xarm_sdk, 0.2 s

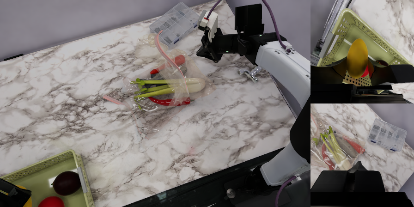R 472 -286 134, 59 56 -58, 70 -71 4, 0. L 203 416 86, 39 27 -88, 61 -79 3, 63. Camera 143 -10 743, 31 -10 -95, -33 -94 -1
right.set_servo_cartesian([471.7, -285.8, 134.1, 175.8, -54.4, 48.2])
right.set_gripper_position(0)
left.set_servo_cartesian([203.0, 416.0, 86.2, 178.4, -28.0, 38.2])
left.set_gripper_position(604)

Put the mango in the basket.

right.set_servo_cartesian([464.2, -278.1, 128.3, 180.6, -53.7, 44.9])
left.set_servo_cartesian([202.0, 426.3, 68.8, 181.4, -30.2, 38.4])
left.set_gripper_position(223)
